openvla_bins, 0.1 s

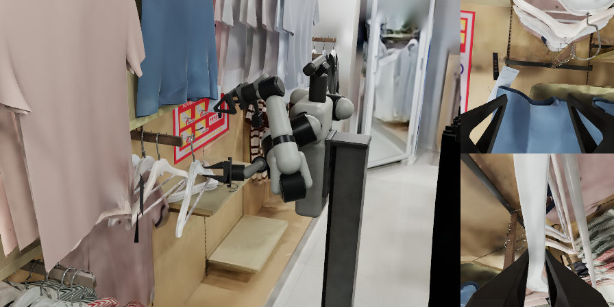R -85 63 1743, -100 -3 2, -3 99 -12, 23. L -24 -160 1627, -82 28 50, -38 39 -84, 89. Camera 929, 0 -94 -34

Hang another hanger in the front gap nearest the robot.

127 128 129 128 129 128 0 128 128 128 128 128 128 252
